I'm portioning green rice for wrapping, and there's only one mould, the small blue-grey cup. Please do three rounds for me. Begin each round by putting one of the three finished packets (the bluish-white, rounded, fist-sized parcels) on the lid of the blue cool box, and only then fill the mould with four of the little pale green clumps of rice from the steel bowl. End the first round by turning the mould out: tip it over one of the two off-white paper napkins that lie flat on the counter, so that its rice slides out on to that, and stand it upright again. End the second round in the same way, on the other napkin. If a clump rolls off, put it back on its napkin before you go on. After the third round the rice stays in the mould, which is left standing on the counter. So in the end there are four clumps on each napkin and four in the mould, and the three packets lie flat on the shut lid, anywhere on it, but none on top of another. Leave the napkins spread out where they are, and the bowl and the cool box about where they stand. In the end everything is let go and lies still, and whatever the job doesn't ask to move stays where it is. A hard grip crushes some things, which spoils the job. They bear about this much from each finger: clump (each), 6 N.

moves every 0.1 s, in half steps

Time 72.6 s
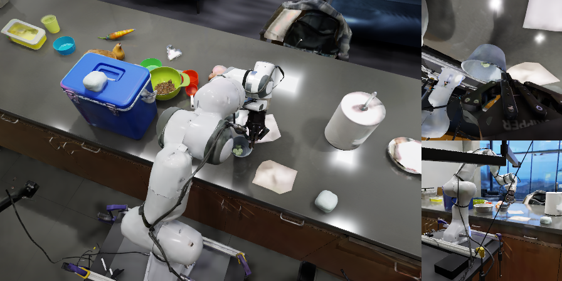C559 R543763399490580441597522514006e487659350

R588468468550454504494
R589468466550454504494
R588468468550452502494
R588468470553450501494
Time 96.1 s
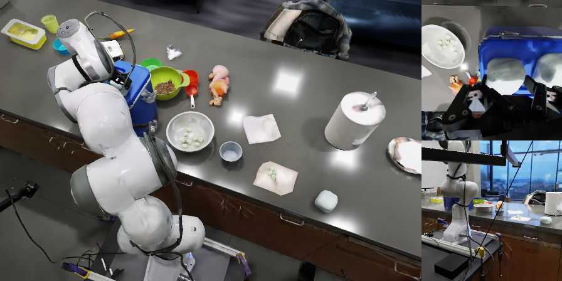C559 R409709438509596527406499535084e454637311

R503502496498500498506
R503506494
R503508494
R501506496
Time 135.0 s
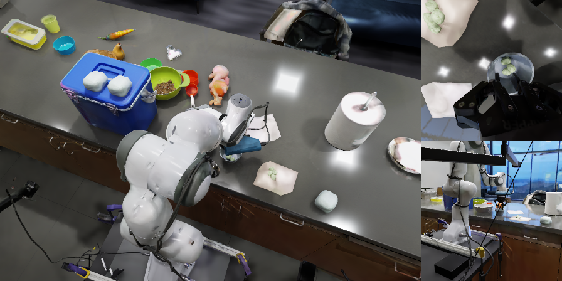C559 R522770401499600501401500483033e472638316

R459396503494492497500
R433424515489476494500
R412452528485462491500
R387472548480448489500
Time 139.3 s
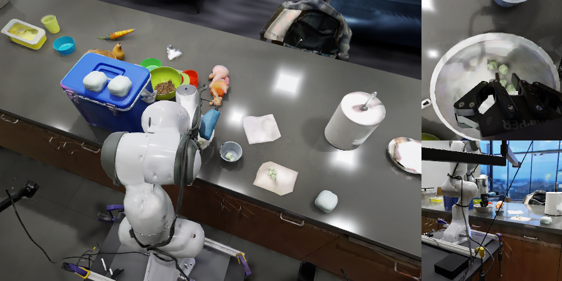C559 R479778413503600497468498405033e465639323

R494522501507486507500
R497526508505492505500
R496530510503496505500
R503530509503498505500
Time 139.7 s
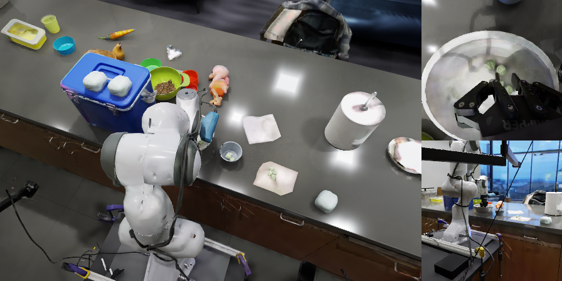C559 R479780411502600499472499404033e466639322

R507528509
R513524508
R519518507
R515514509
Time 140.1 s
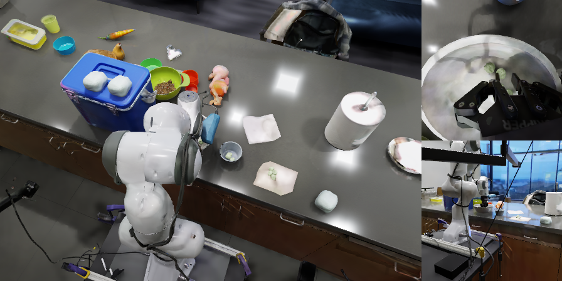C559 R480782411502600499472500404033e466640323

R511514508
R507512509
R504512511
R504512511
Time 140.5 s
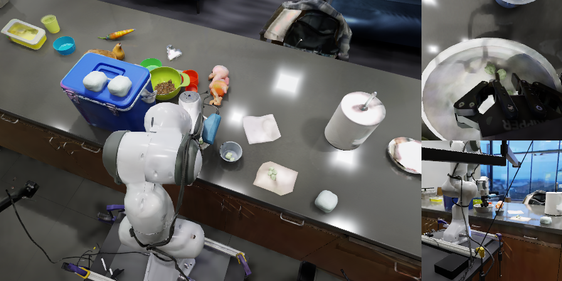C559 R481782411502600499472500404033e466640323

R504512511
R503512509
R501510508
R499506506
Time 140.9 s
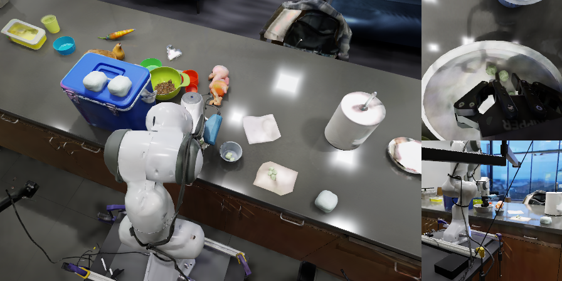C559 R481783411500600500472500404033e467640324

R499504506
R499504506
R499504506
R499504506
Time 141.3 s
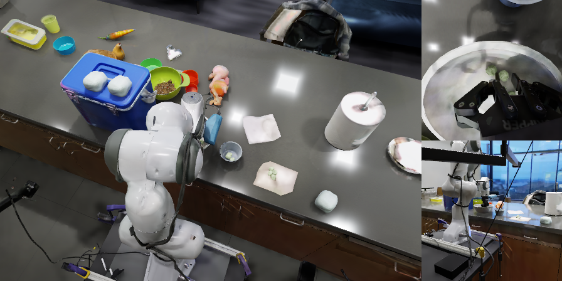C559 R481783412500600500472500404033e467640324

R499504504
hold
hold
hold
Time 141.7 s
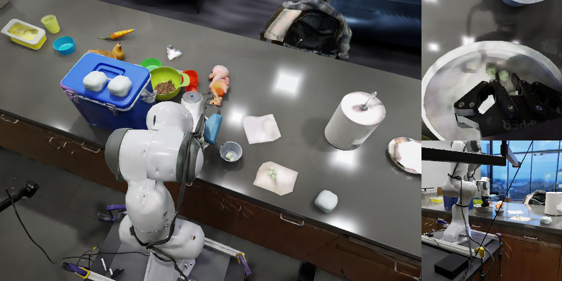C559 R482783412500600500473500404033e467640325

R498502498
R498502498
R498502498
R498502498
R498502498
R498502498
R498502498498500500489
R498502498498500500489
R499502496498500500491
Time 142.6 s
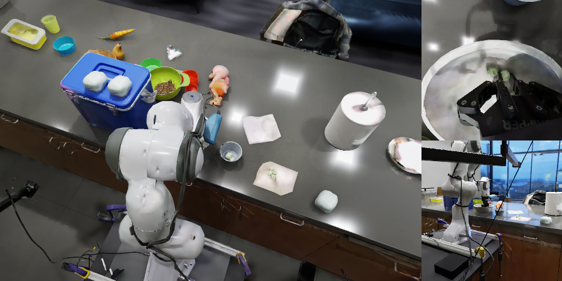C559 R481783413500600500473500404022e467640326

R499500496
R499498496
R499498496
R499498496
R499498496
R499498496
R499498496
R499488496
R499476496
R499440496
R501402496
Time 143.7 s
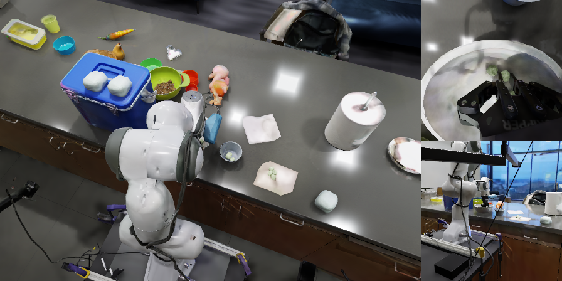C559 R481782412500600499473499404022e467640324

R509362495
R517334493
R529354486506512499500
R538384480506526499500
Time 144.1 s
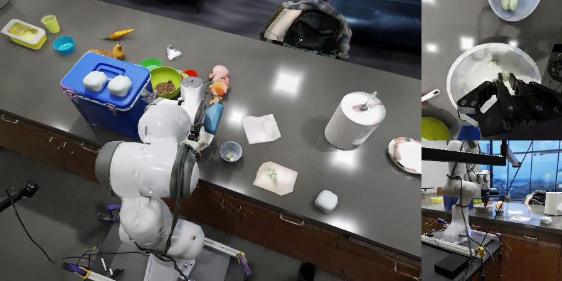C559 R483764412500600498471499404022e465637314

R551424472504558501500
R560452467502584500500
R575470464502602500500
R584480459502612500500
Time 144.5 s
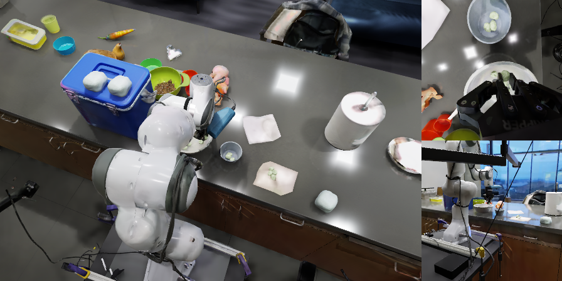C559 R493759409500600499436499424022e465636308

R590482456504616501500
R591484452504616501500
R589484454504616499500
R584484455504616499500
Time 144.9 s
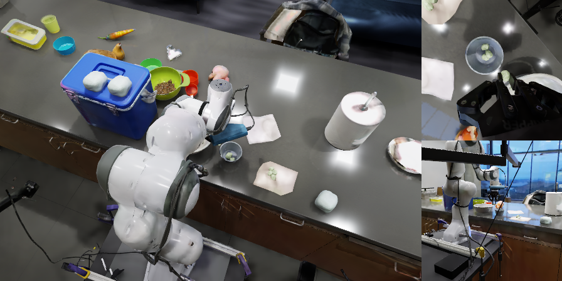C559 R507760403500600498404499473022e466636308

R567488464504610499500
R551490474504604499500
R542510479506574499500
R544530481506548499500
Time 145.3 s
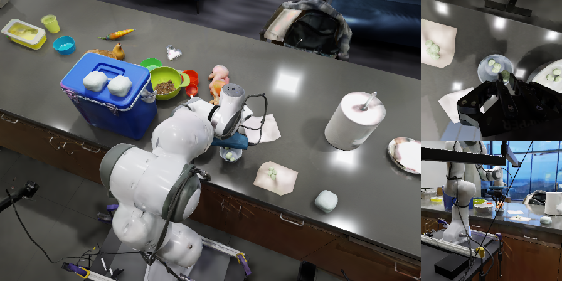C559 R515760398499600497401500516022e467636308

R535542487507526497500
R525548494506516499500
R514530500504510499500
R509512506505506497500
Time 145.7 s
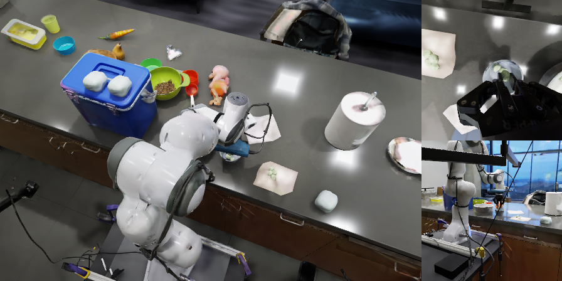C559 R519768396499600497403499525022e470637311

R509496508507504497500
R509488508507504497500
R507486507507504497500
R507486505507504497500
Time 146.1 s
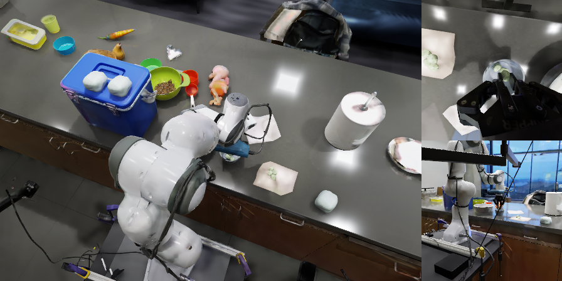C559 R519769397499600498403500526022e470637312

R506486503507504497500
R504488501
R500490498
R497494495
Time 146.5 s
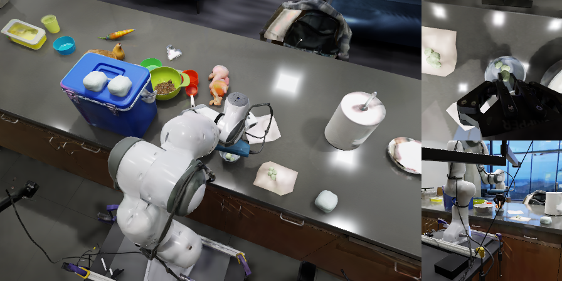C559 R520767397500600500404500527022e470637311

R495498495
R495500495
R496502497
hold
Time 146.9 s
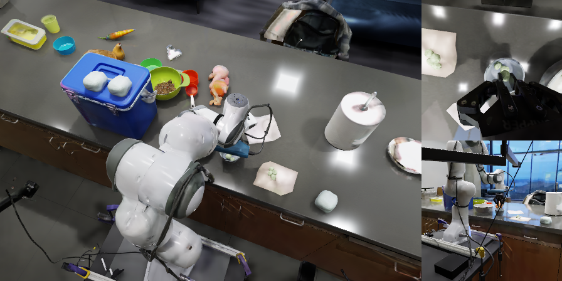C559 R520767397500600500404500527022e469637310

hold
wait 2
R500520502
R500538502
R500554502
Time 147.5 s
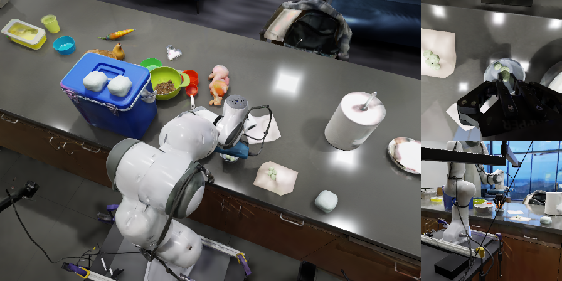C559 R520769396501600501404500528022e469637311

R502564502
R503552505498498502511
R503534507498498502511
R503520509498498502509
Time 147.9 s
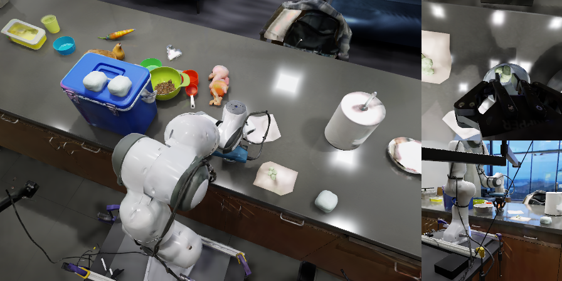C559 R519775396500600501404500528033e471638314

R505510509
R505506509
R505506509
R505506509
R505506509
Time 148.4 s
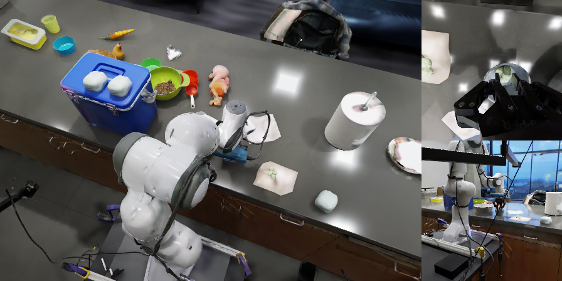C559 R519775396500600500404500528033e472638315

R505504507
R503502505
R502484500
R500464498
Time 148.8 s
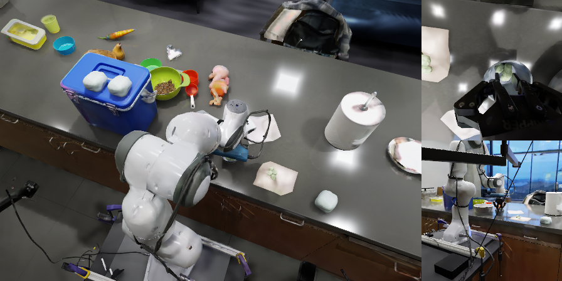C559 R520776398500600501404500527033e472638316

R500434498
R499406496
R499414494499518492500
R498432489501538480500
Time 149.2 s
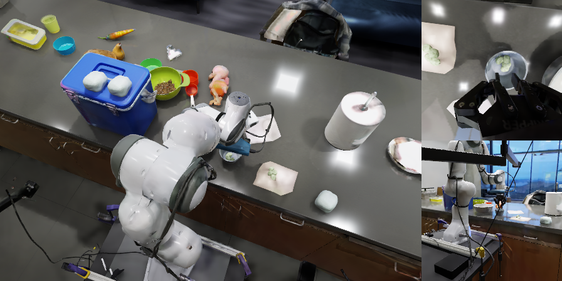C559 R521768400500600502404500529033e471638313

R498458486499562469500
R493478481497554471500
R495486479499562467500
R502490478501550472500
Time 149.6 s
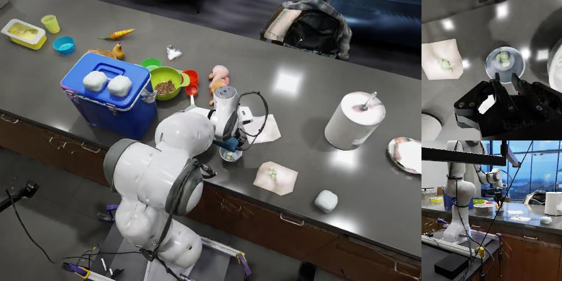C559 R521763402515599498418513556033e468637311

R508490479504560466500
R509490481505548470500
R511490484504564462500
R511492486503572460500
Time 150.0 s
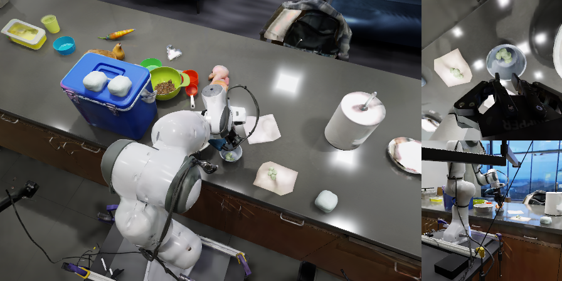C559 R522763402527596495439522576033e467637312

R513494484502564464500
R515494492501572460500
R525492498502584454500
R528492505503596448500
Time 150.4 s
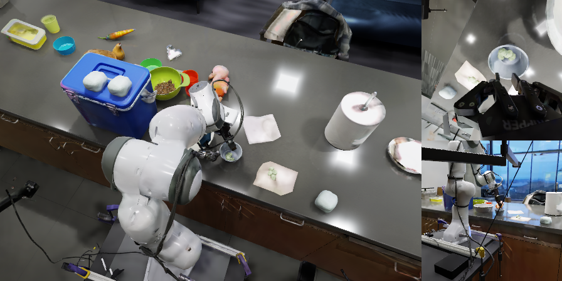C559 R522762400540590482477529593033e468638316

R528494513503600444500
R526496516504602442500
R527498523499600447500
R528498527495598455500
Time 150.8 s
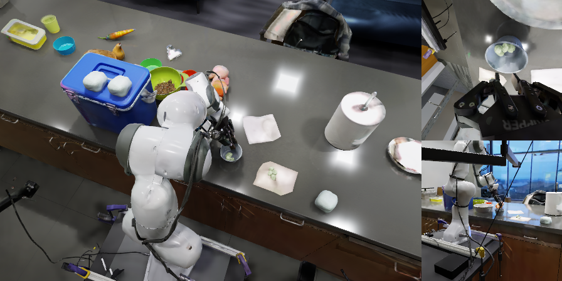C559 R524762401546579460532527591033e473643330

R533498534491602466500
R532500538487610478500
R532502542486610486500
R531502544486606489500
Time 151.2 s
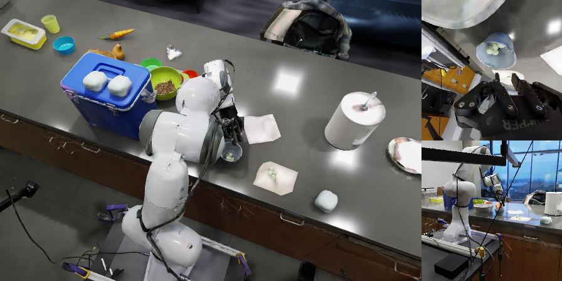C559 R528762404526572436576526560033e481654346

R524504540487584492500
R516502535489564492500
R506496525493540493500
R499490516495524493500
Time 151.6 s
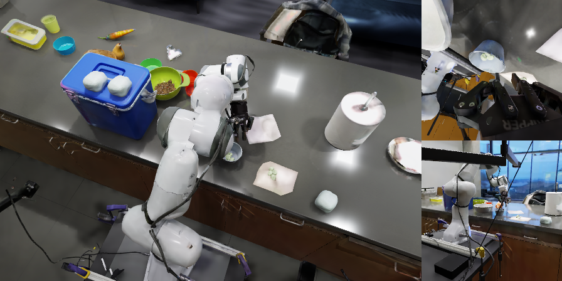C559 R531764409507569428590527534033e487667357

R497484508497514495500
R496482501497510495500
R496482497497508495500
R497484495497508495500
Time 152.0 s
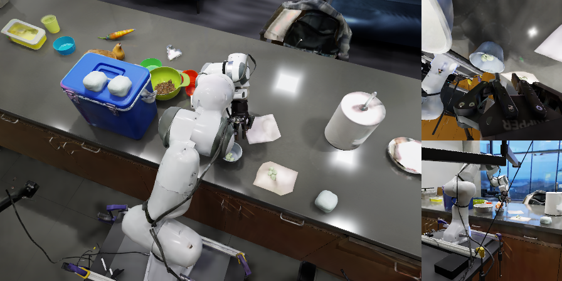C559 R530763410505569428591526532033e488668358

R497490495499506496500
R498494498
hold
hold
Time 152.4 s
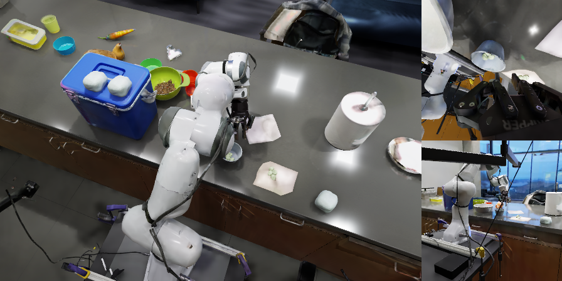C559 R530762409505568427592525529033e488668358

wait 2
R499510492
R500520486
R500538474
R502554462
R505562458
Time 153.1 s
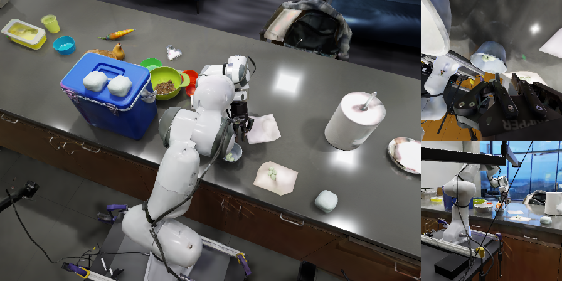C559 R530766407504567426592526528033e488668358

R508560455
R507546459
R506534463
R507520473
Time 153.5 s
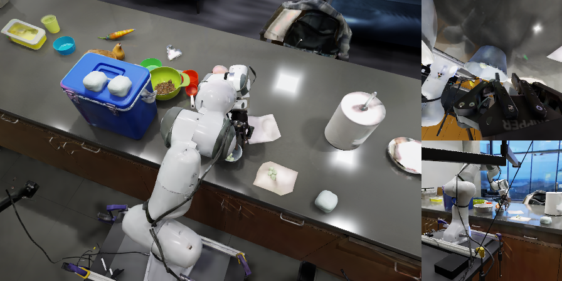C559 R530772402503567426592526527033e489668358

R505510481504496499500
R505502485506496499500
R506500489506496499500
R506498489506496499467
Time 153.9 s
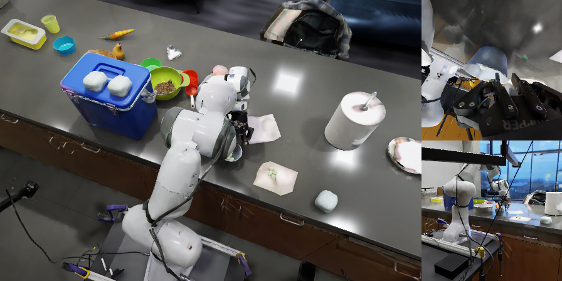C559 R530774401503567426592526527032e489668357

R506498489506496499467
R504498487504496499470
R502500486502498500480
R500502488500498500490
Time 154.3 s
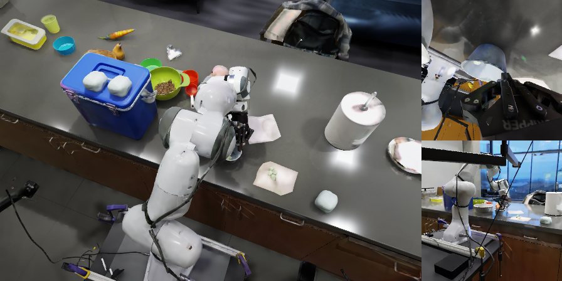C559 R531773400504569427593525529006e489666355

R501504494498498500494
R500504498498498500494
R502504502498498500494
R502504502
R502504502
R502504502
R504502503
R504484503
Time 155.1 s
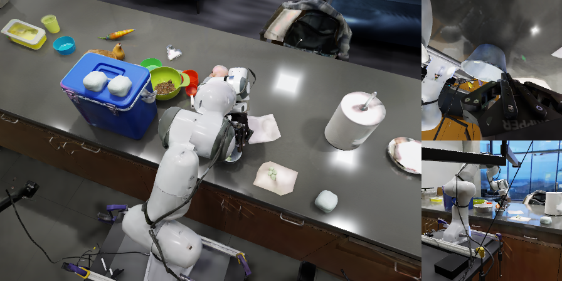C559 R530773400504569427592525529006e488665355

R504466503
R510436514
R514408525
R525412545513488506494
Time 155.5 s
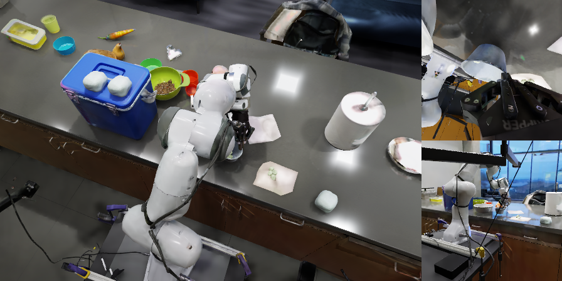C559 R532768402506569428592525531006e488664354

R532428562527478510494
R553448596542464515494
R572462626554454519494
R589468651561446522494
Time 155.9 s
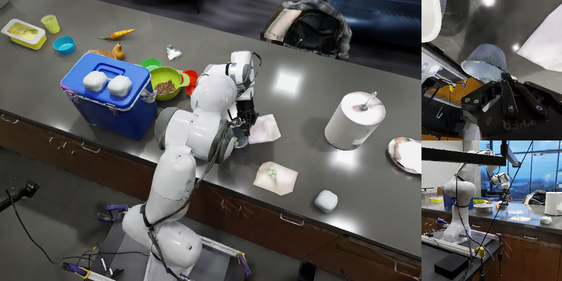C559 R540761417513584447582522554006e488660351

R596470664567442525494
R594474666566444529494
R587476660566446531494
R573486634563454533494
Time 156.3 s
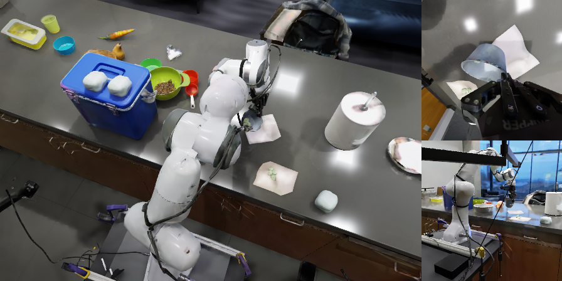C559 R554757440513598483558507581006e493660348

R561498611563462535494
R546512575561476538494
R537516549560488544494
R524518524557496548494
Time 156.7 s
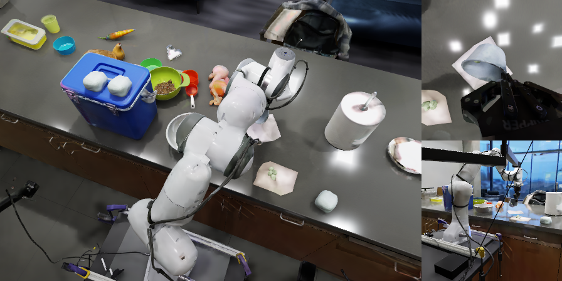C559 R562759450495599514546490588006e502662343

R517518509557500548494
R510518500557502548494
R507516497557504548494
R505512497549504545494
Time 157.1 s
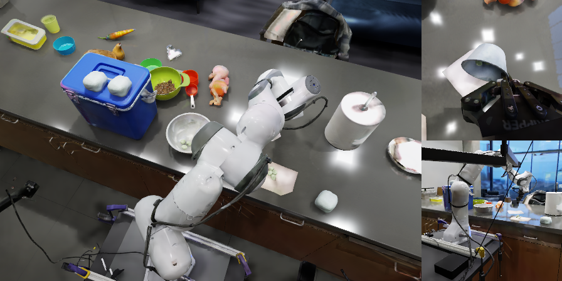C559 R564762449475589537549478585006e510664336

R504508499544504540494
R503502507539504533494
R500498510537504533494
R498494510536502530494
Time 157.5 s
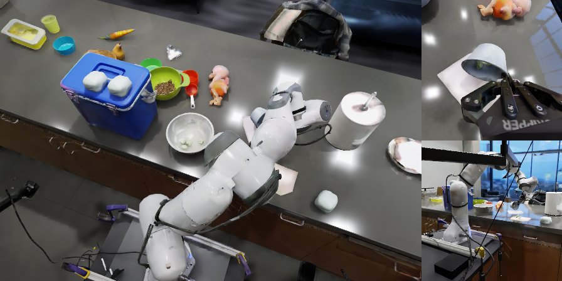C559 R566765447461574555554470579006e519668329

R499492508533502532494
R499490506531502532494
R501488506531502532494
R503484507532502530494
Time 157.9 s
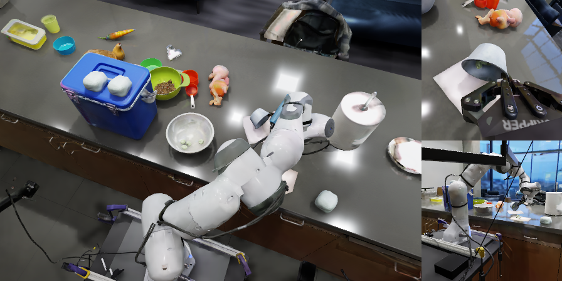C559 R565768446454561564558466574006e524673325

R505480509532500530494
R507478509532500530494
R510474512532502530494
R512472514532502530494
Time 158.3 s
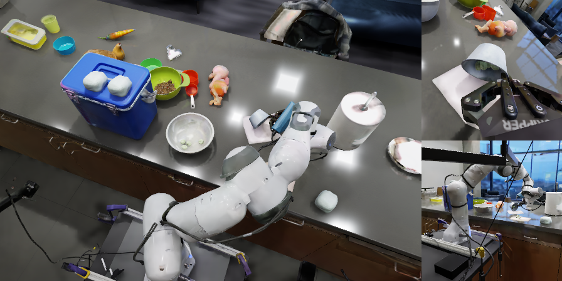C559 R565769446449550570560463571006e528677322

R514472514532502530494
R513470516532502530494
R515470517532502528494
R513464518528502525494
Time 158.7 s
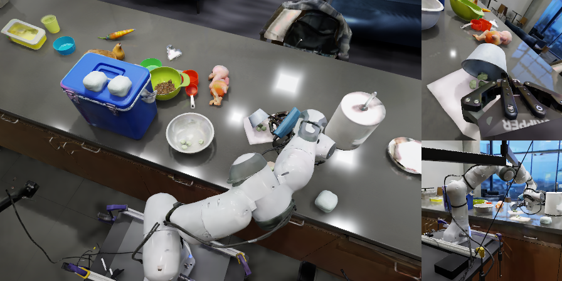C559 R564769446444537574564462567006e532683320

R513458520526502525494
R513458518521502520494
R516462515516502515494
R518466511512502512494
